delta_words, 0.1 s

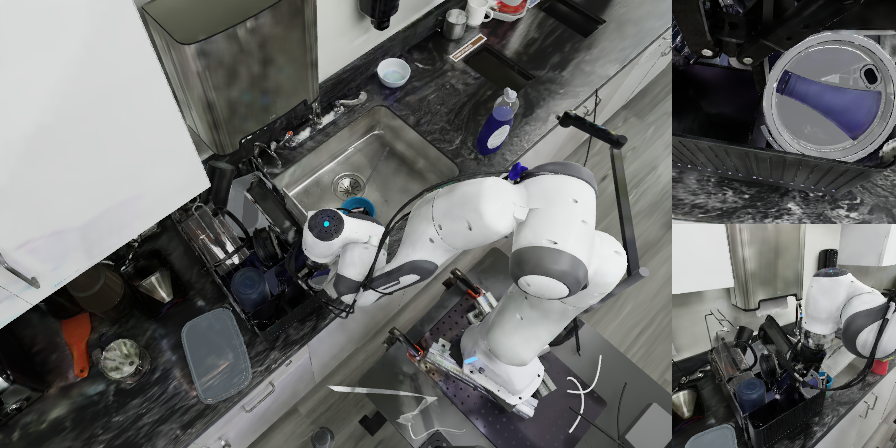R -50 1188 494, -9 99 14, 70 -4 72, 88. Camera 1354, 0 89 46, 100 0 0

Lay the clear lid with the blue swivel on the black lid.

R left 1 up 2 near 1 close 1
